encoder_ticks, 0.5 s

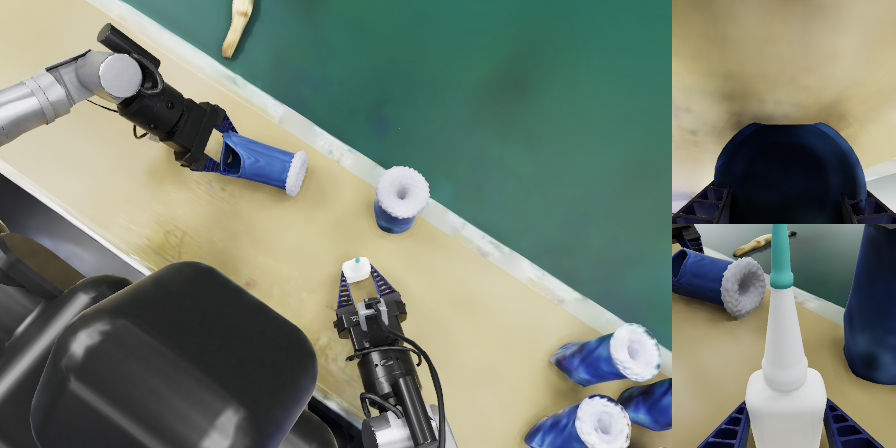R joints 3 -50 46 -116 -40 -3 -107, 293 -42 50, 62 74 -26, 77 -64 0, 48. L joints -18 71 -30 -88 111 55 -11, 348 279 25, 16 -55 -82, 96 29 -1, 60. Camera 149 -102 1029, 19 14 -97, 56 -83 -1
2085,1482,2568,727,1591,2018,826,48,1843,2861,1710,1050,3316,2679,1926,60

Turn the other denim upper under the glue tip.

2085,1482,2568,727,1591,2018,826,94,1842,2867,1706,1043,3308,2676,1914,103
